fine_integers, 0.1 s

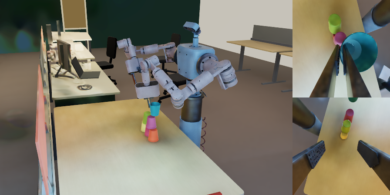R 366 -161 346, -11 41 -90, 97 26 -1, 74. L 393 121 269, -23 -28 -93, -94 33 13, 5. Camera 992 1674 932, -33 -88 -34, -94 35 0
36640,-16085,34643,-16871,-21911,-3710,7421,39323,12144,26865,16319,-22495,1341,544

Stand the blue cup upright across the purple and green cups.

36640,-16085,34643,-16871,-21911,-3710,7185,39474,10820,26600,16805,-22155,1453,0
